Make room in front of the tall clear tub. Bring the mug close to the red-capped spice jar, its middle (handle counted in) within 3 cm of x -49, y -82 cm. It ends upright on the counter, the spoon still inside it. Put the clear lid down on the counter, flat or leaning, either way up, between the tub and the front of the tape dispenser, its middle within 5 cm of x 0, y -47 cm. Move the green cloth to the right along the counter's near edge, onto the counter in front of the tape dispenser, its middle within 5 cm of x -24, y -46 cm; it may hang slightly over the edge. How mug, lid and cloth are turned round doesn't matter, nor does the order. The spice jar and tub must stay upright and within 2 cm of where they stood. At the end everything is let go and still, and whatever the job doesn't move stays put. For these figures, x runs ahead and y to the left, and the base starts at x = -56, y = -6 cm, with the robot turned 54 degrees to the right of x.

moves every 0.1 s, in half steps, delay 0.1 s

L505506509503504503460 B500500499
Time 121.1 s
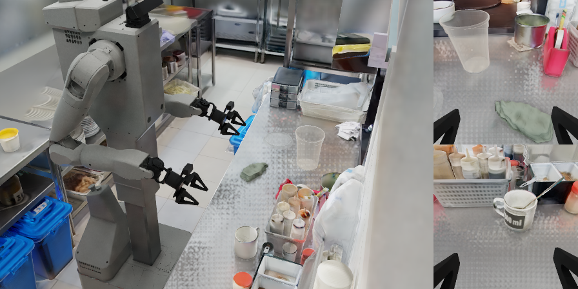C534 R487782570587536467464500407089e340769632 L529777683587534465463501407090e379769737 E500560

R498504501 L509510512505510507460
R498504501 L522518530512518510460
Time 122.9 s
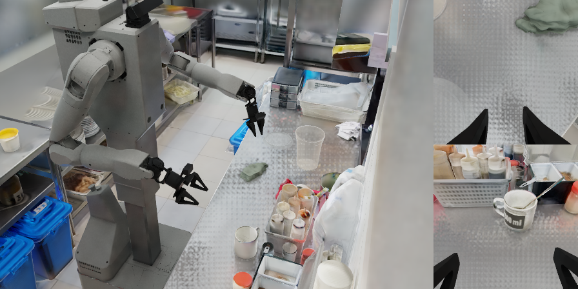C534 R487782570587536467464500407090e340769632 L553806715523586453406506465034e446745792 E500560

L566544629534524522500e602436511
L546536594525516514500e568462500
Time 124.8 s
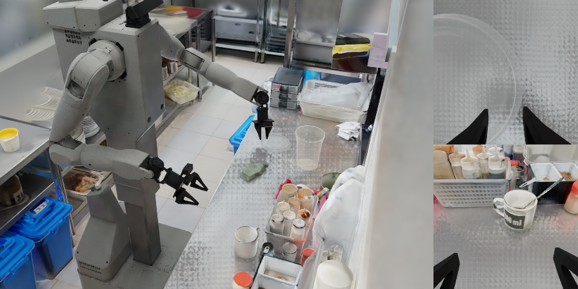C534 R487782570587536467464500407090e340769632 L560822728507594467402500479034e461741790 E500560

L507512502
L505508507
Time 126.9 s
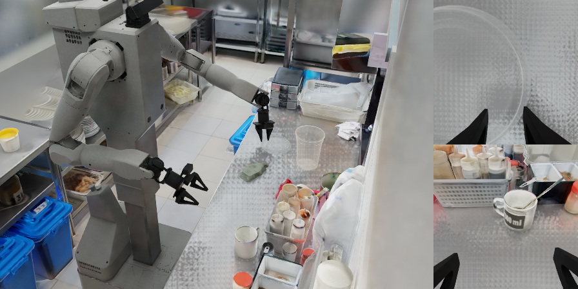C534 R487782570587536467464500407090e340769632 L561823728508594468402501478034e461742788 E500560

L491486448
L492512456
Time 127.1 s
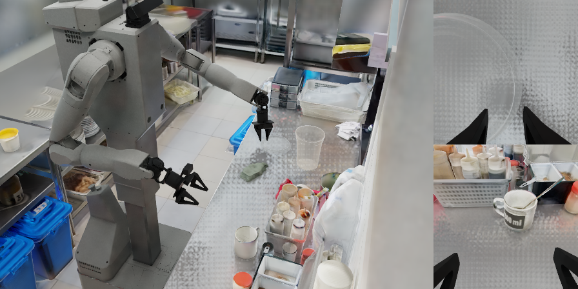C534 R487782570587536467464500407090e340769632 L559821724508595468402501478034e461742788 E500560

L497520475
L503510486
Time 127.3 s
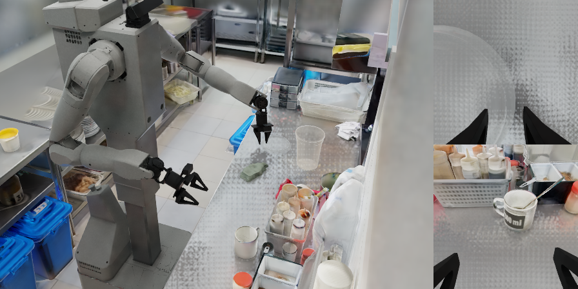C534 R487782570587536467464500407090e340769632 L558824721508594468402501478034e461744787 E500560

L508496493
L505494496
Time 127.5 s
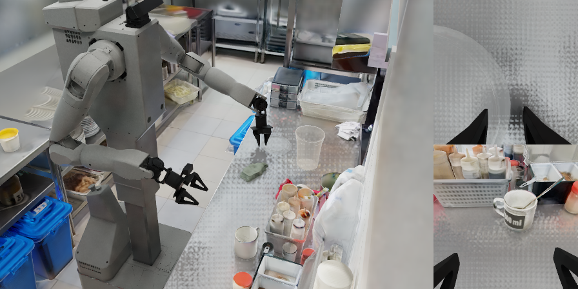C534 R487782570587536467464500407090e340769632 L558826721508594468402501478034e461745786 E500560

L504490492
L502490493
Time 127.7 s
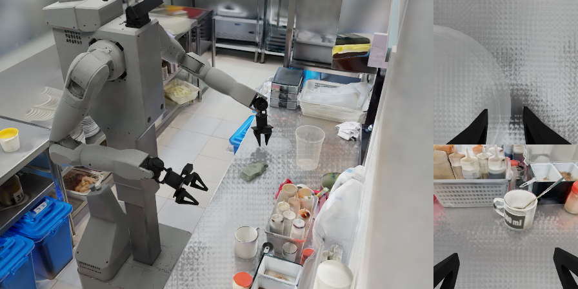C534 R487782570587536467464500407090e340769632 L559826721508594468402501478034e461745785 E500560

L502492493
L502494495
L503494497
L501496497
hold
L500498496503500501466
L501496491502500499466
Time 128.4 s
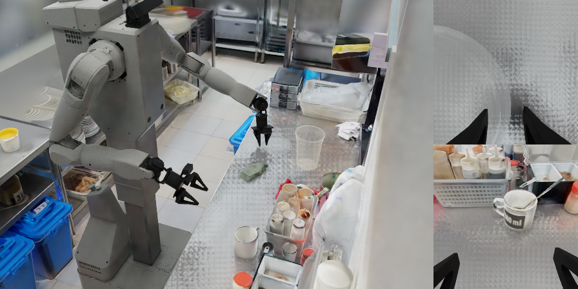C534 R487782570587536467464500407090e340769632 L558826720508594468402501478027e461745785 E500560

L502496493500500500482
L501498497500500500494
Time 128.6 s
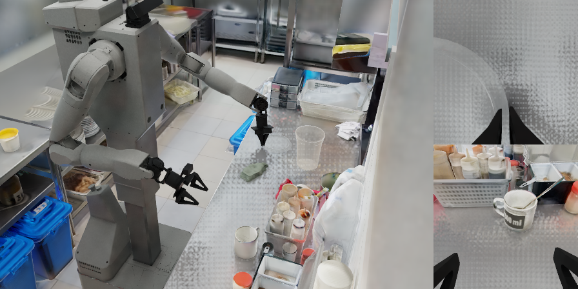C534 R487782570587536467464500407090e340769632 L558825719508594468402501478007e461745785 E500560

L503498501500500500494
L503498501500500500494
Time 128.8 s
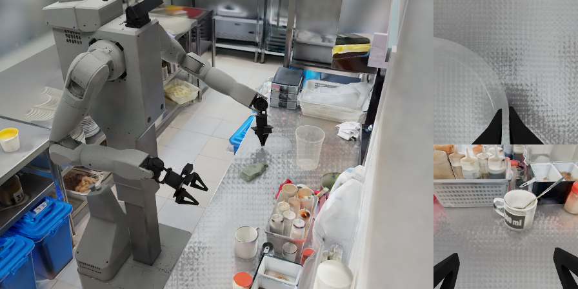C534 R487782570587536467464500407090e340769632 L558825719508594467402500479007e461745785 E500560

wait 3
L501486502
L500470500
L492446484
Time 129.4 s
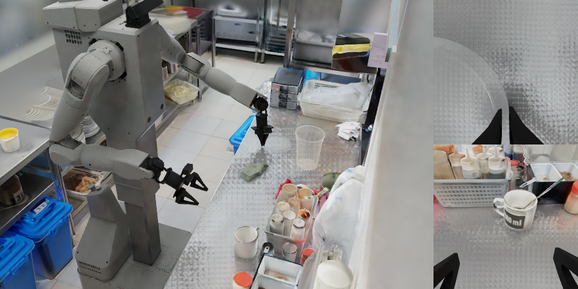C534 R487782570587536467464500407090e340769632 L558824719507594467402500479007e461745785 E500560

L486430469
L479446456499502498494
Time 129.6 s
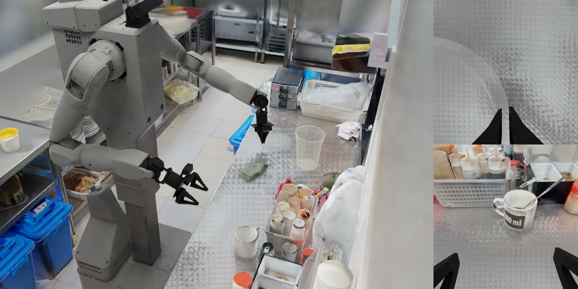C534 R487782570587536467464500407090e340769632 L558818716508594468402501479007e462743787 E500560

L474474452
L468490444501504502494
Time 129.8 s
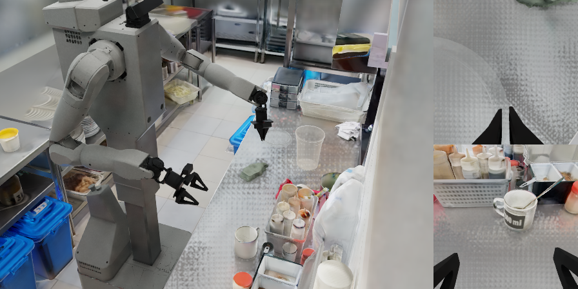C534 R487782570587536467464500407090e340769632 L556812712509594467402502479007e462742788 E500560

L460496427
L459488391500506500494
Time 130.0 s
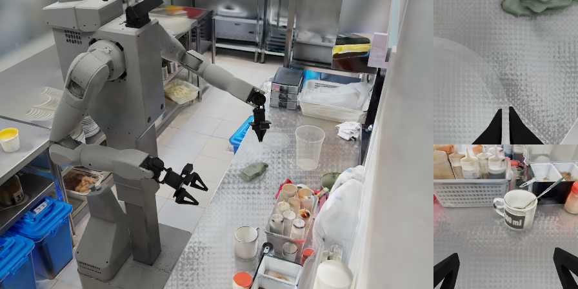C534 R487782570587536467464500407090e340769632 L552812707507595468402500480007e462743787 E500560

L461478367497508499494
L480474349495510498494
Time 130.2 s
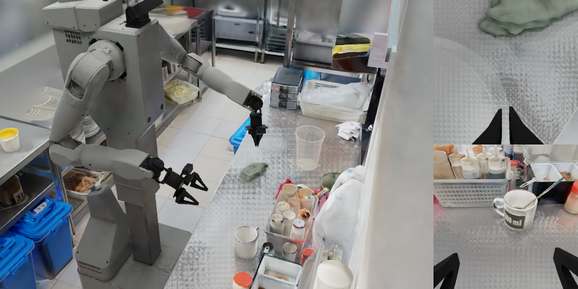C534 R487782570587536467464500407090e340769632 L547812696505595469402500482007e463746783 E500560

L494478348497508497494
L533484355497506497494
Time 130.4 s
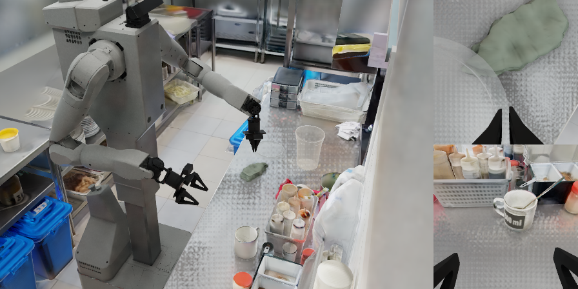C534 R487782570587536467464500407090e340769632 L544811685504595468401499485007e465749778 E500560

L563488361497506499494
L577508386499504498494e562524374
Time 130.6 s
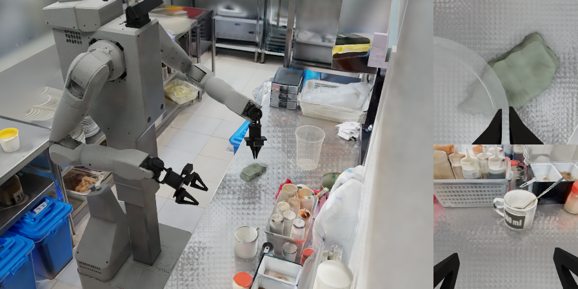C534 R487782570587536467464500407090e340769632 L546810668503594467401499489007e471753766 E500560

L578520394499504496494e552522376
L548548424e524524404
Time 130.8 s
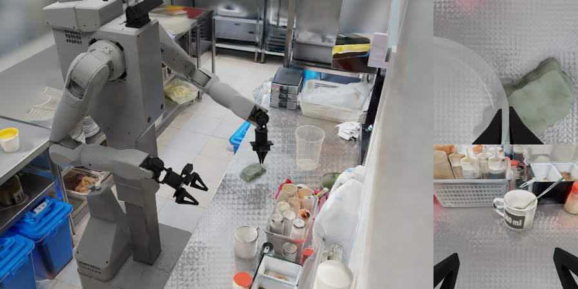C534 R487782570587536467464500407090e340769632 L554811660504595468401501489007e476755756 E500560

L514566456
L495562487
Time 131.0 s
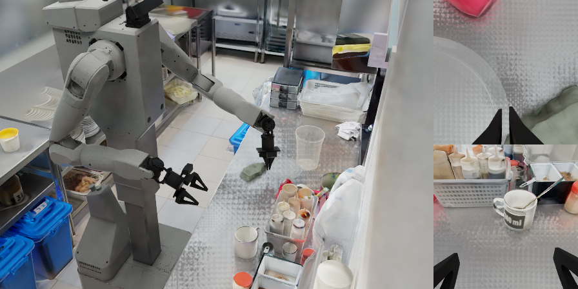C534 R487782570587536467464500407090e340769632 L559815652505594467400502491007e479757747 E500560

L494552507
L497530503
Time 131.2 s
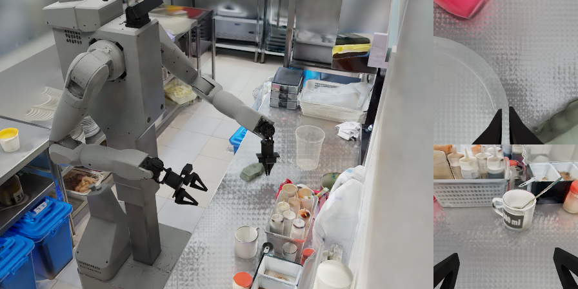C534 R487782570587536466464500407090e340769632 L558820651504594467400501491007e478758744 E500560

L498518501
L499510496
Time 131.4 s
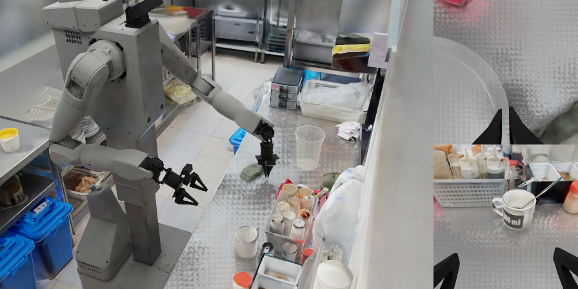C534 R487782570587536466464500407090e340769632 L558824652504594467400501491007e477759744 E500560

L499506498
hold
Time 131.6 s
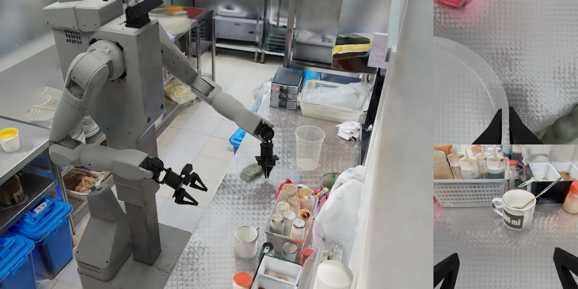C534 R487782570587536466464500407090e340769632 L558824652504594467400501491007e477759743 E500560

hold
L500500500500500500540
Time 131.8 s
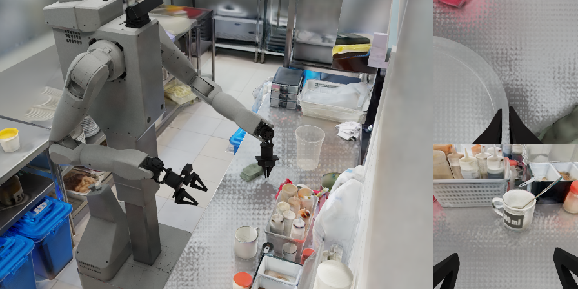C534 R487782570587536466464500407090e340769632 L558824652503594467400501491007e477759743 E500560

L500498500500500500540
L500492500500506500540
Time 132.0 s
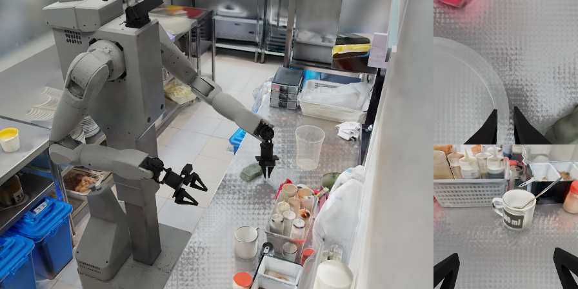C534 R487782570587536466464500407090e340769632 L558824652504594467400501491026e477759743 E500560

L498486501500512500540
L501468502500524500540
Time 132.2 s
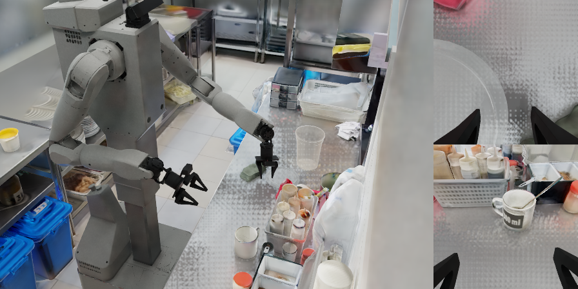C534 R487782570587536466464500407090e340769632 L557824651502594467400500494057e478759744 E500560

L507452506500534500526
L512436515501544497510
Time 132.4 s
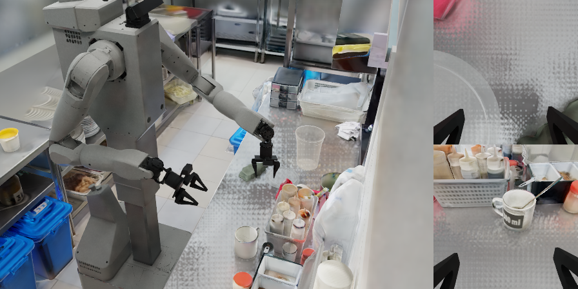C534 R487782570587536466464500407090e340769632 L555823651499594466400499500081e479758744 E500560

L512430519500548496500
L504434533499550496500e532462533
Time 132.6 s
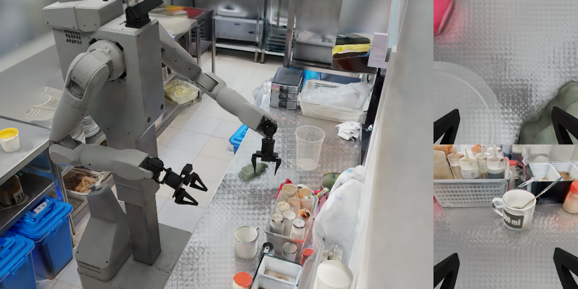C534 R487782570587536466464500407090e340769632 L555816652491594467402499521090e485753747 E500560

L495446543499550498500
L486466553501550497500
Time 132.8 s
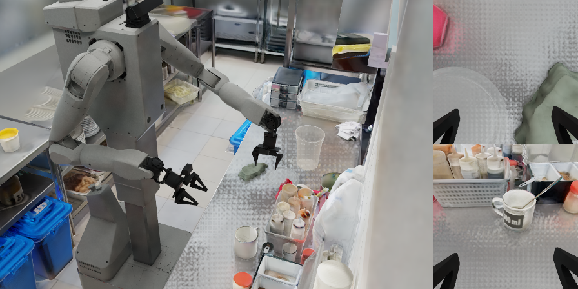C534 R487782570587536466464500407090e340769632 L555809654486594468408500539090e488749750 E500560

L480480559501550497500
L478488555502544499500
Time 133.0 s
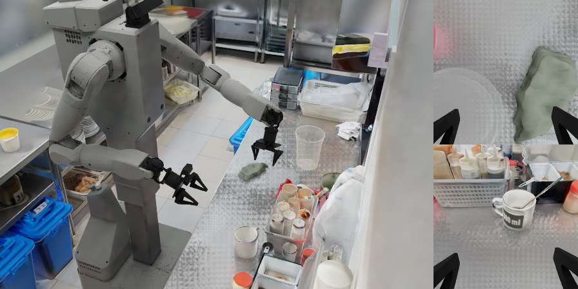C534 R487782570587536466464500407090e340769632 L553806659481594471417501556090e489746753 E500560

L481492550502538499500
L481506535502524499500
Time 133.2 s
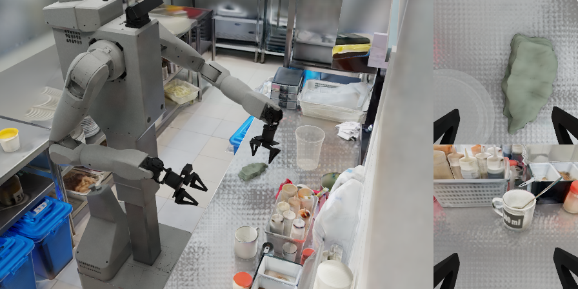C534 R487782570587536466464500407090e340769632 L551806664478594474424500566090e489744756 E500560

L483518522500514500500
L485526510500508500500e501492513
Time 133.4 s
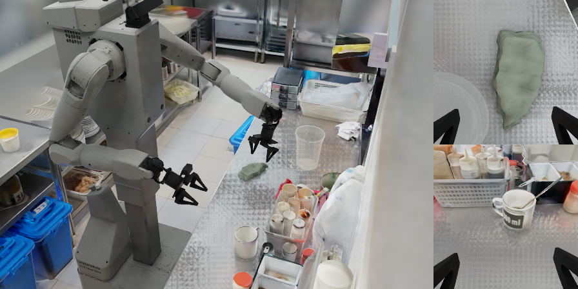C534 R487782570587536466464500407090e340769632 L549806667476594477432501573090e489743759 E500560

L486526503e503494507
L496512506
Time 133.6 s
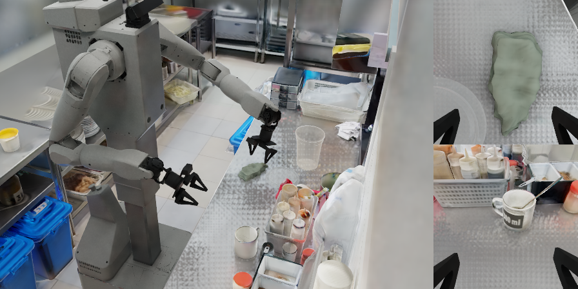C534 R487782570587536466464500407090e340769632 L546809667475594477434500575090e489743760 E500560

L506500504
L508496503
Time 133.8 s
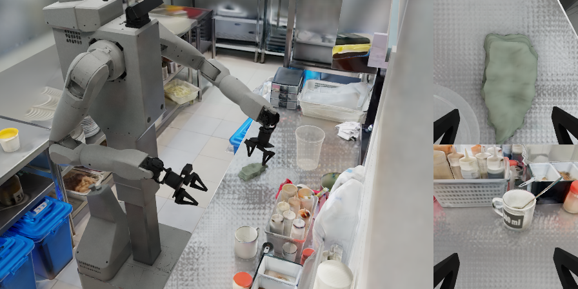C534 R487782570587536466464500407090e340769632 L545811668474594478435499576090e489743760 E500560

L506496504
L505498502
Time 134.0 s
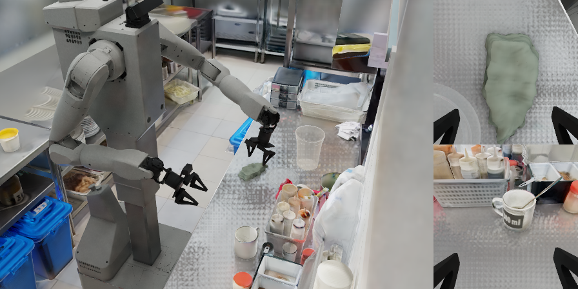C534 R487782570587536466464500407090e340769632 L546811668474594478434500576090e489742760 E500560

L503498503
hold
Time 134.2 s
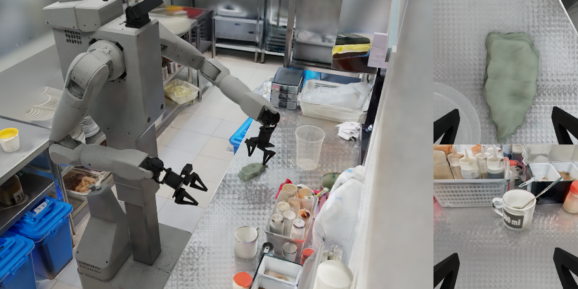C534 R487782570587536466464500407090e340769632 L546811668474594478434500575090e489742760 E500560

hold
hold
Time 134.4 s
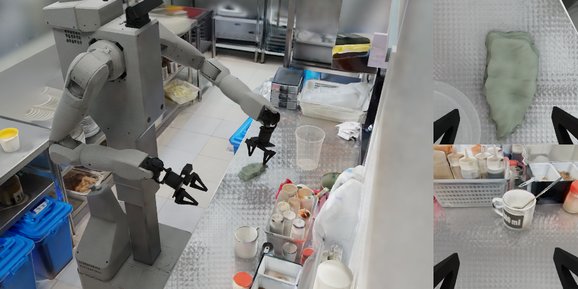C534 R487782570587536466464500407090e340769632 L546810668475594478434500575090e489742760 E500560

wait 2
L497508497
L492518495500502500500
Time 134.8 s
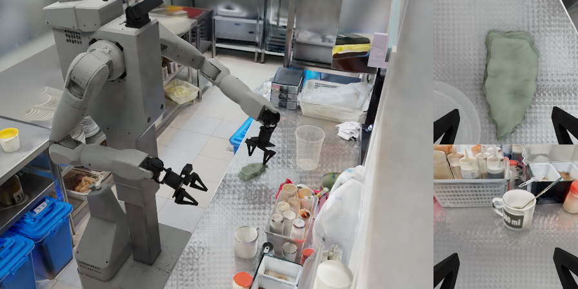C534 R487782570587536466464500407090e340769632 L546810668475594478434500575090e489742760 E500560

L481540490501504502500
L476558488501506502500
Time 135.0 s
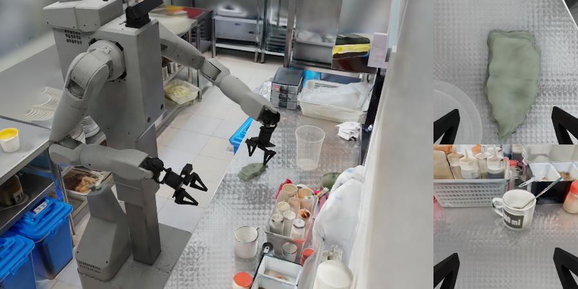C534 R487782570587536466464500407090e340769632 L547811668475594477434501575090e489743760 E500560

L476564488
L477558491
